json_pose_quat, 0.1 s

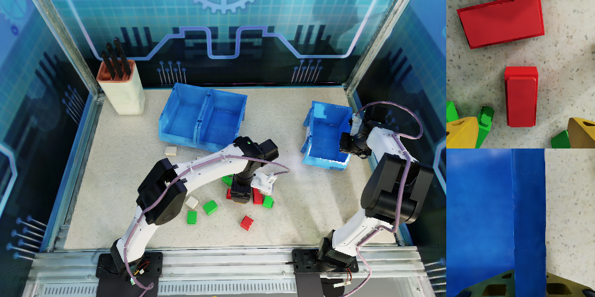R 372 -445 83, 36 -9 -93, -25 -97 0, 11. L 223 -51 78, -1 0 -100, -98 20 1, 60. Camera -118 22 918, 51 -2 -86, -2 -100 1
{"right": {"position": [0.372, -0.445, 0.083], "rotation": [0.022, 0.975, -0.122, 0.185], "gripper": 0.011}, "left": {"position": [0.223, -0.051, 0.078], "rotation": [0.004, 0.634, -0.773, -0.002], "gripper": 0.060}}

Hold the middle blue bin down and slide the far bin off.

{"right": {"position": [0.374, -0.445, 0.085], "rotation": [0.021, 0.974, -0.120, 0.189], "gripper": 0.000}, "left": {"position": [0.223, -0.050, 0.076], "rotation": [0.004, 0.629, -0.777, -0.005]}}
